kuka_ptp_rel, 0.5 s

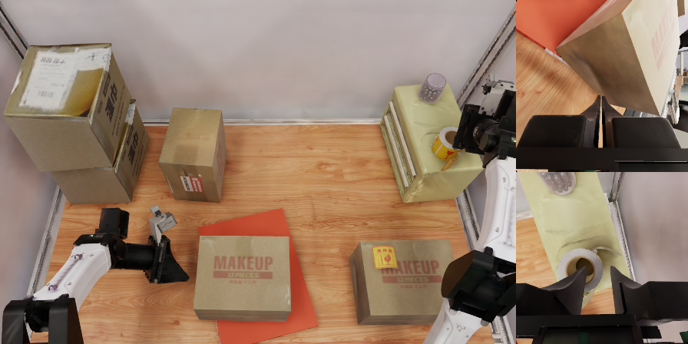R joints -20 124 130 -48 -6 -5, 532 -489 237, 72 -17 -67, -22 -98 1, 39. L joints 3 93 50 -40 60 27, 249 176 86, 10 -86 -51, -52 -48 71, 0. Camera -6 -5 1027, 49 1 -87, 0 -100 -1

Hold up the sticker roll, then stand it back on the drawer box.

R: PTP_REL {A1 -0.04, A2 -0.10, A3 -0.18, A4 -0.05, A5 -0.04, A6 0.00}
R: GRIP(38.5)
